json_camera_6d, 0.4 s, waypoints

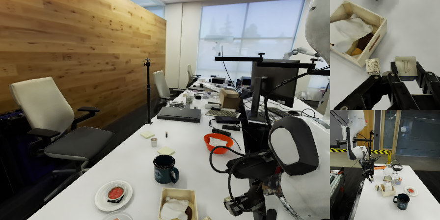R 203 281 481, -28 55 79, 91 -12 40, 30. Camera 564, 1 -94 -33
{"arm": {"position": [0.203, 0.281, 0.481], "rotation": [-0.317, -0.827, 0.464, 0.908, -0.123, 0.402], "gripper": 0.030}}

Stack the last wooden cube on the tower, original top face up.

{"arm": {"position": [0.175, 0.333, 0.449], "rotation": [-0.381, -0.868, 0.319, 0.835, -0.175, 0.522], "gripper": 0.000}}
